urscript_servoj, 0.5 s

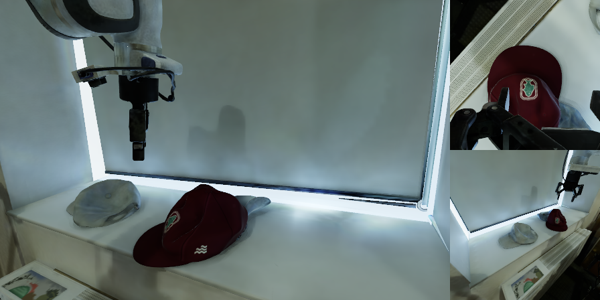R joints -8 -2 -8 -131 12 129 34, 497 -110 230, 3 17 -99, 85 51 11, 88. Camera 55 -437 338, 94 28 -21, 27 -96 -6
servoj([-0.1457, -0.0359, -0.1350, -2.2867, 0.2045, 2.2477, 0.5908])
rq_move(0)

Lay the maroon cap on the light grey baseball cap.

servoj([-0.1549, 0.1813, -0.1677, -2.1290, 0.1502, 2.3593, 0.8634])
